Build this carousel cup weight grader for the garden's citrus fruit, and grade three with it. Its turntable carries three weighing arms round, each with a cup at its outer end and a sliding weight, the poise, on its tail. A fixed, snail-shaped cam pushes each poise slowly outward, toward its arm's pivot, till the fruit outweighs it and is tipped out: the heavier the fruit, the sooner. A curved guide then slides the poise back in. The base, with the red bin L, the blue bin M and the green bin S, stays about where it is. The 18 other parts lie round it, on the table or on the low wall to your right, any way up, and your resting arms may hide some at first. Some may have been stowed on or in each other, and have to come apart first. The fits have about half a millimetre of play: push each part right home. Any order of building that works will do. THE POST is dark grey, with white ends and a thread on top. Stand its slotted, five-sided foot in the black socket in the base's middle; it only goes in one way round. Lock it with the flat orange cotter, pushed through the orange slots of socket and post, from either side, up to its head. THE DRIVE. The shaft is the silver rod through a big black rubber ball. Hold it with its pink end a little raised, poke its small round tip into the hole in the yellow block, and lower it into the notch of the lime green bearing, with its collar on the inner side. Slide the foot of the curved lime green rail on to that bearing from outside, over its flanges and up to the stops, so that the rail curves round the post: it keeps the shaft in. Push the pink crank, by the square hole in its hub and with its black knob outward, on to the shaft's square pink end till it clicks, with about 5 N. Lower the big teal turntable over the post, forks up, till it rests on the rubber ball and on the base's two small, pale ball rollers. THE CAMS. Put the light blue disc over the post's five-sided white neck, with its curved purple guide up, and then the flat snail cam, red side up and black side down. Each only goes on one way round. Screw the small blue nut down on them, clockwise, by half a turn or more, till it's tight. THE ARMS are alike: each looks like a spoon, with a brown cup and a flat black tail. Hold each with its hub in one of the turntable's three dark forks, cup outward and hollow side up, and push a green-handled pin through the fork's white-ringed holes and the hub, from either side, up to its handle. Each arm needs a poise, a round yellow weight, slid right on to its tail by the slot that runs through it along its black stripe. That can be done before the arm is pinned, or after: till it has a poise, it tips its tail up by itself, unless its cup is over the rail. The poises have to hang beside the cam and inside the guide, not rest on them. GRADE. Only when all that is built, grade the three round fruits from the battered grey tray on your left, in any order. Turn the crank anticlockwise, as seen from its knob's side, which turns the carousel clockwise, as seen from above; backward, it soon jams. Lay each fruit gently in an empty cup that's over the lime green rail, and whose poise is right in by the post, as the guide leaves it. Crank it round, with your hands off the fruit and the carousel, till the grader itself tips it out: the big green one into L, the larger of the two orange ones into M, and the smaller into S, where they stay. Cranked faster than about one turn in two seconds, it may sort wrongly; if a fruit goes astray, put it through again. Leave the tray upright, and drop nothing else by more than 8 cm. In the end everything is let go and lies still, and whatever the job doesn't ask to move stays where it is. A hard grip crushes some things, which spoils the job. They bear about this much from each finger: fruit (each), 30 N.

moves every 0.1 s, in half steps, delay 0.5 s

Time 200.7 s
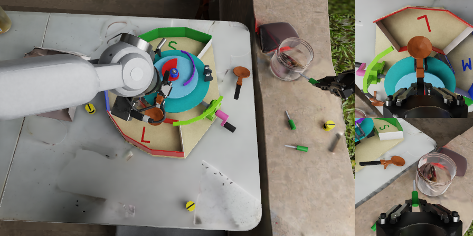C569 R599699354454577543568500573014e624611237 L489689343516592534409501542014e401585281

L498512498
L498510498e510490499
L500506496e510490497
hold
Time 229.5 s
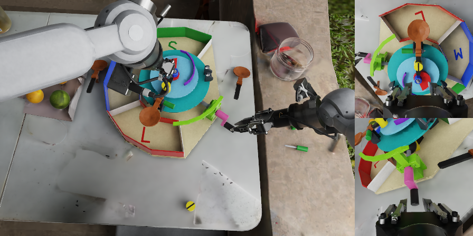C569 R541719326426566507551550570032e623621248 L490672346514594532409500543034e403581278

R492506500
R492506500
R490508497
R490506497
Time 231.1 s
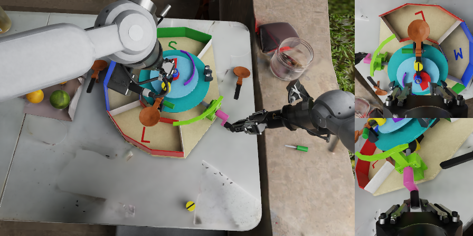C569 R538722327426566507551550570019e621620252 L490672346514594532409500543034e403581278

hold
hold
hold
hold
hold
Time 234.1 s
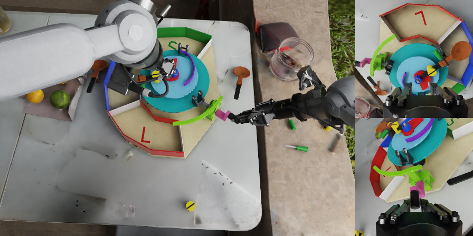C569 R538706327426566508551549570019e621612247 L490672346514594532409500543034e403581278

R493522490
R494520494
R496522498
R498528500
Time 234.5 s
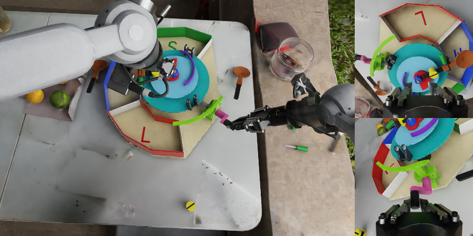C569 R535708323426566507551550570019e622613246 L490672346514594532409500543034e403581278

R500524500
R504522506
R505524510
R506520508
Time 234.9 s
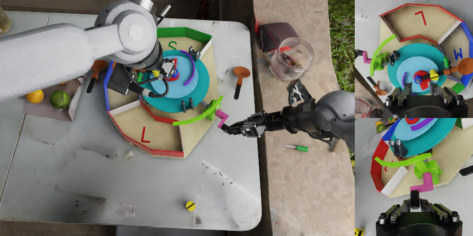C569 R534712321426566507551550570019e621612247 L490672346514594532409500543034e403581278

R509516512
R511516517
R511514517
R511508517
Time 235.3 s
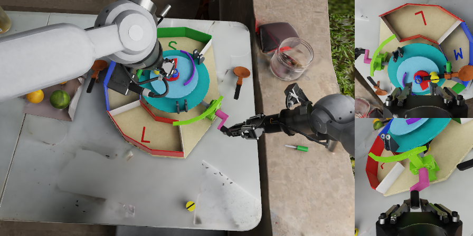C569 R534717322426566508551549570019e620613250 L490672346514594532409500543034e403581278

R511506517
R513504519
R511502517
R509500514
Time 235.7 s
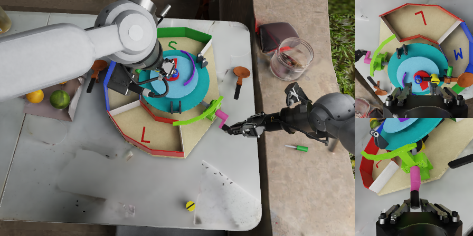C569 R536721325426566507551550570019e619614254 L490672346514594532409500543034e403581278

R509498512
R507496512
R507496512
R505496510
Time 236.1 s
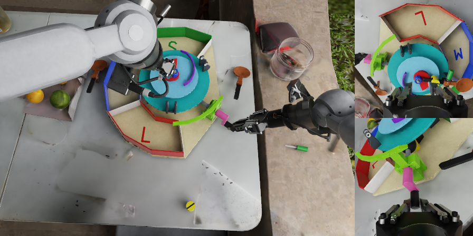C569 R538722327426566507551550570019e618614256 L490672346514594532409500543034e403581278

R505496510
R504496508
R507488514
R513478521
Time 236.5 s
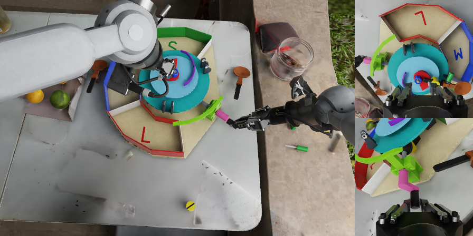C569 R540721329426566507551550570019e617614257 L490672346514594532409500543034e403581278

R509482516
R502490508
hold
hold
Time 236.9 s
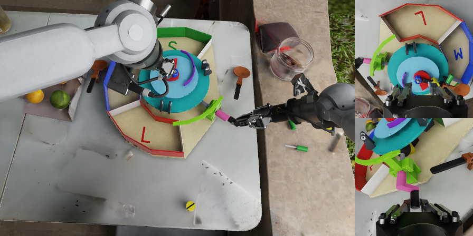C569 R541720331426566507551550570019e617614258 L490672346514594532409500543034e403581278

hold
hold
hold
R500500502500500500517
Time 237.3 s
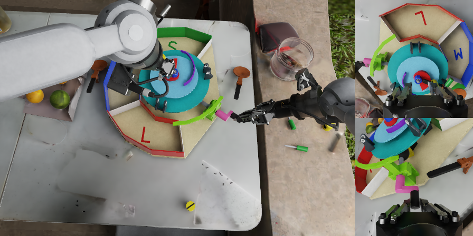C569 R543718333426566507551550570019e616613258 L490672346514594532409500543034e403581278

R500500502500500500517
R500500502500500500514
R500500500500500500505
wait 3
R520484497
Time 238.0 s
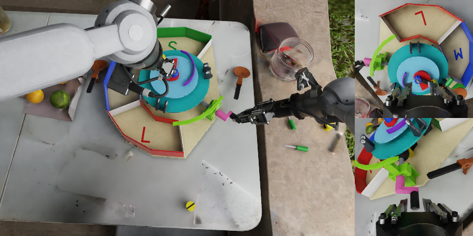C569 R542718333426566507551550570032e616613258 L490672346514594532409500543034e403581278

R538466494
R532476500
R512492503
hold
hold
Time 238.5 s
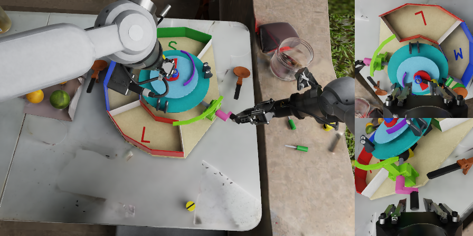C569 R543717333425566507551550570035e617613257 L490672346514594532409500543034e403581278

hold
hold
hold
hold
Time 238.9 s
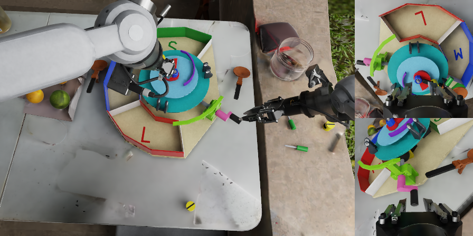C569 R547713333425566507551550570035e618612254 L490672346514594532409500543034e403580278

L507494488502502502500e502492494
L524484459508512506500e509476482
L544472422517528511500e516456465
L550468388523540517500e521442449
L541476370525544521500e523436437
L523490369527544523500e526436431
L504504382525540525500e523444433
L491510407519532521500e519458443
L489508445511520513500e510474462
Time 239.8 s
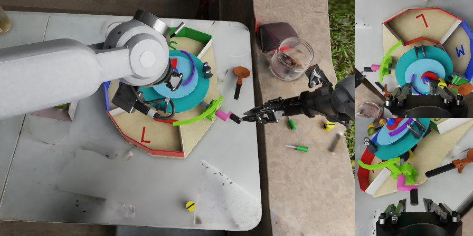C569 R547713333426566507551550570035e618612254 L494669339513592536414493550034e404576275

L493502478506508506500e505490484
L500498496
L504496500
hold
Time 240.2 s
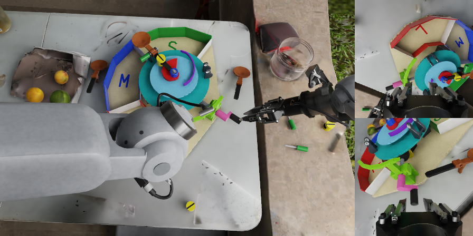C569 R547713333426566507551550570035e618612254 L499668312511586549437468571034e410564262

hold
hold
hold
hold
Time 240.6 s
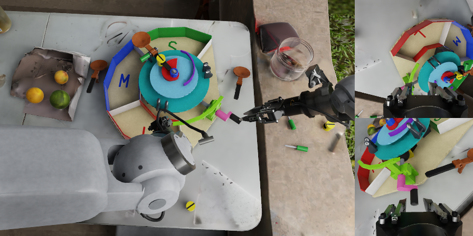C569 R547713333426566507551550570035e618612254 L498668307510585551443463573034e411561258

R500502502502502500500e502500494
R500504508506510498500e509502482
R495506514512518497500e518504465
R491504514516524497500e523508451
R489500513516528497500e525512445
R487494511516530499500e523516441
R484488507514528499500e521518443
R484488501510526499500e517520451
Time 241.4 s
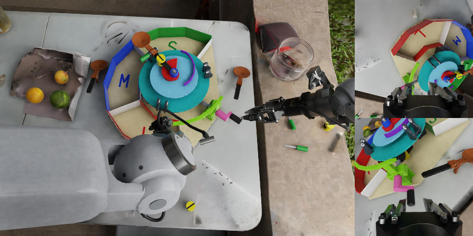C569 R548714335427567514556546569035e619613251 L498668307510585552443463573034e411561258

R484486499508520500500e512516461
R488490495506512500500e507512476
R492496498e503504490
R494498500
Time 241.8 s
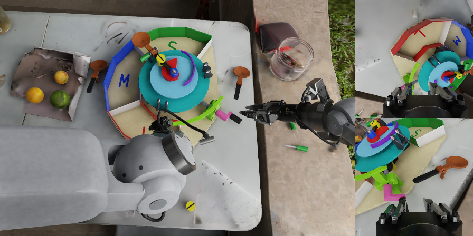C569 R548715339434567535570537561035e624614242 L498668307510585552443463573034e411561258

hold
hold
hold
hold
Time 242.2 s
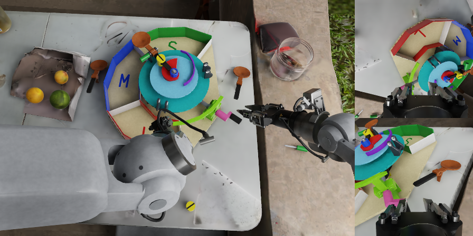C569 R547713339441565548579532552035e626618233 L498668307510585552443463573034e411561258

R500498504e500500502
R503496514500504500500e498498506
R508492530502510496500e497496512
R514488545504516494500e495494518
R513484555504518494500e493492524
R513484561502520492500e490492532
R517482567503524490500e488492535
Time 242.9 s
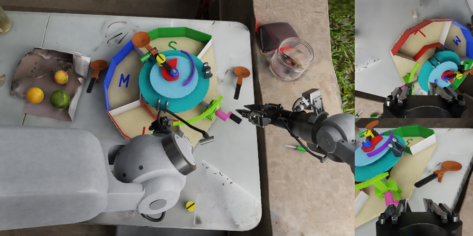C569 R546712340442565549579533551035e626618234 L498668307510585552443463573034e411561258

R517482565503528490500e488494537
R513484559500530492500e486496541
R507486550496528492500e484496545
R504490542494528492500e482500547
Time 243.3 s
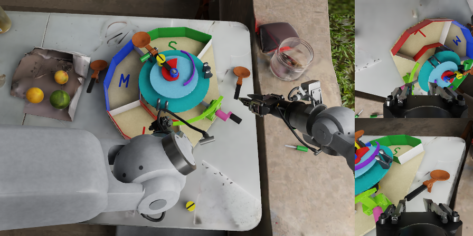C569 R549710350451566557586528542035e625616238 L498668307510585552443463573034e411561258

R502494534492530492500e479504549
R497500520488528491500e477506549
R492502508486526493500e477508549
R488506493484524493500e478512547
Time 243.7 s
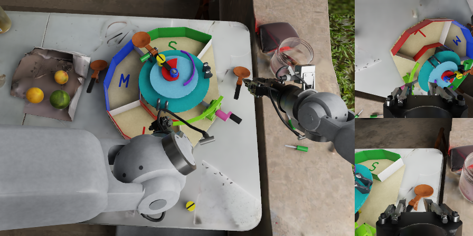C569 R553707363469569566595522522035e622615246 L498668307510585552443463573034e411561258

R483510483482522493500e476514545
R479512475480520493500e476516545
R478512467480518493500e476518541
R478512463480514493500e478518535
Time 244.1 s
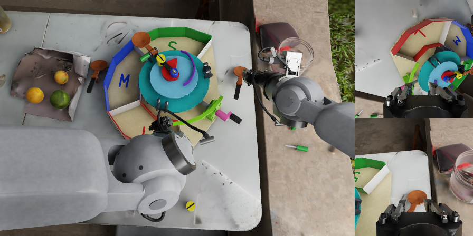C569 R553706368488575565599516499035e618616256 L498668307510585552443463573034e411561258

R478510461480510495500e480516531
R480508463482508495500e483514525
R486504469486506495500e487514519
R487504477490504497500e491510514
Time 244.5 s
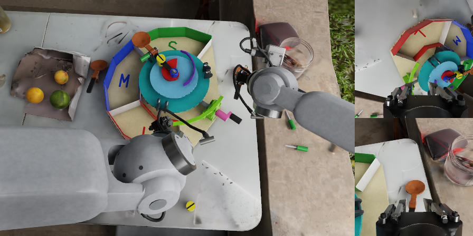C569 R551708364501583556598510483035e614618264 L498668307510585552443463573034e411561258

R493502488e496506508
Re498502504
hold
hold
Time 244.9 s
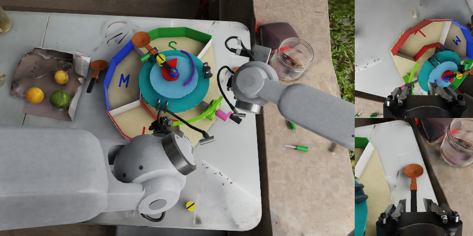C569 R546711355510590542596502473035e609622271 L498668307510585552443463573034e411561258

hold
hold
R502504502500500500492
R504508504500502500492
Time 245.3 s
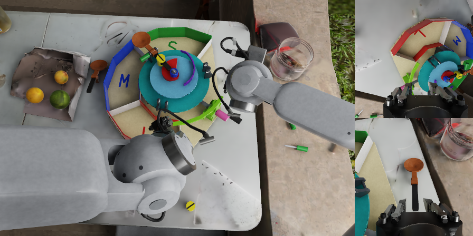C569 R545711352512591539596500472035e608623273 L498668307510585552443463573034e411561258

R504512504500502500494
R504512506
R504508506
R504508506
R502508506
R502510504
R502510506
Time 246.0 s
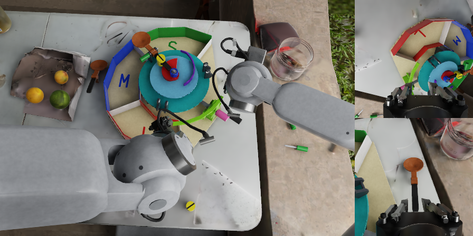C569 R545712353512591539596500471028e608623273 L498668307510585552443463573034e411561258

R504510506e502516500
R504510506e504516498
R504510504
R504508506
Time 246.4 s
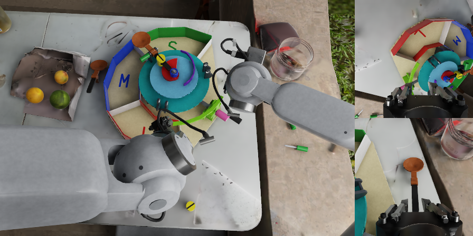C569 R545714354512591539596500471028e608624273 L498668307510585552443463573034e411561258

R504506506
R502502504
hold
hold
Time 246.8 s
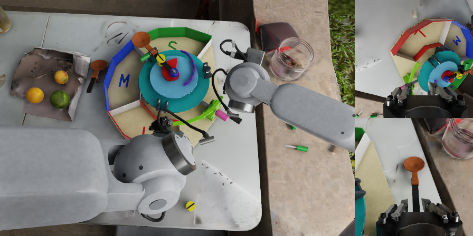C569 R545716354512592539596500471028e608626274 L498668307510585552443463573034e411561258

hold
R502500502500500500473
R502500502500500500473
R500500500500500500484
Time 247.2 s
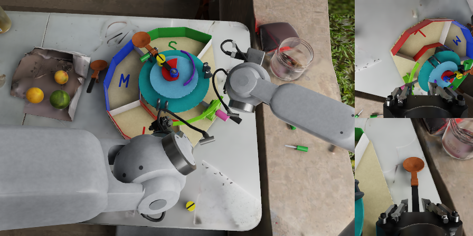C569 R545717355512591539596500471028e608627274 L498668307510585552443463573034e411561258

R500500500500500500487
R500500500500500500487
R500500500500500500487
hold
hold
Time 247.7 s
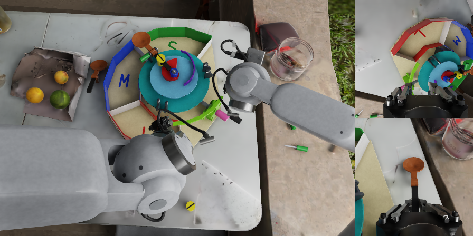C569 R545717355512591539596500471014e608627274 L498668307510585552443463573034e411561258

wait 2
R500468500
R500434500
R498410506
R498412504
R500414502
R500414502
R500446502
R500480504
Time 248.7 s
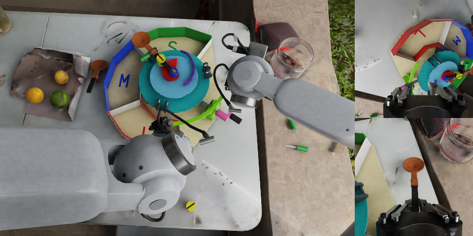C569 R546709355512592538596500471014e608624273 L498668307510585552443463573034e411561258

hold
hold
R504500502e502500498
R509496512506500500490e504496494
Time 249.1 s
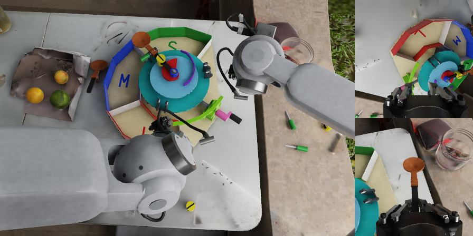C569 R545693355512592538596500471014e608618271 L498668307510585552443463573034e411561258

R515490527514502501490e509492488
R522480539520502499490e511488483
R524472547526498499490e513486477
R529464556532496500490e517484471
R531458560534494498490e520482467
R529448562538490498490e520482463
